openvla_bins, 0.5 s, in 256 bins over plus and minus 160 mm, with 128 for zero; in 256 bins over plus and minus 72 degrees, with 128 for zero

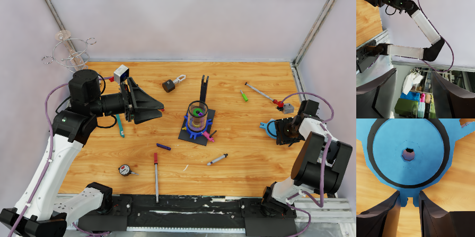R 438 94 1011, -4 14 99, 99 -16 6, 24. L -58 -29 668, 94 -18 30, 19 -47 -86, 43. Camera 962, -2 -50 -86

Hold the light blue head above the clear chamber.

129 118 118 130 129 128 0 128 128 128 128 128 128 119
